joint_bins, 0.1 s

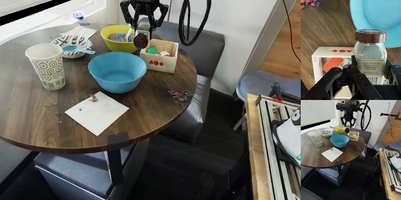R joints -10 5 9 -118 -4 121 80, 562 -18 139, -3 -4 -100, 98 19 -3, 42. Camera 366 515 372, 20 -72 -67, -93 -34 9

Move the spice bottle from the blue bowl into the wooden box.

126 125 125 125 129 129 123 7
